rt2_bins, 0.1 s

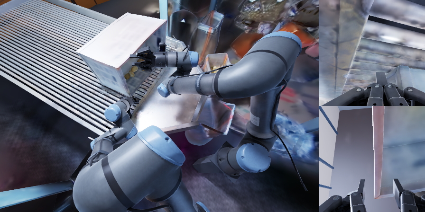R 690 -137 337, 67 75 -2, -5 2 -100, 42. L 693 -75 34, 44 -56 -70, 79 62 0, 0. Camera 227 93 800, 34 -30 -89, -66 -75 0

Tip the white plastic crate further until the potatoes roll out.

0 128 129 127 128 129 128 133 128 128 128 128 128 128 254
